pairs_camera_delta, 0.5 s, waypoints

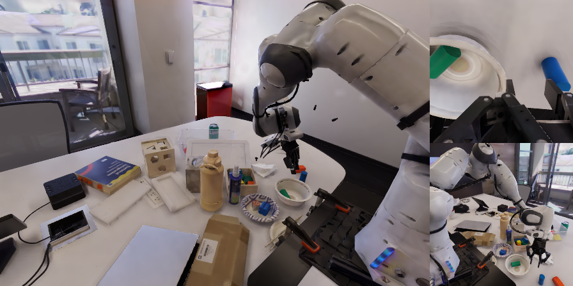R 374 126 975, 29 92 26, 60 -38 71, 40. Camera 655, 2 -88 -47

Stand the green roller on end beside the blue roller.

position x=-30 y=+27 z=-57 rotation rx=-0.5 ry=+15.8 rz=+23.3 grip=-1
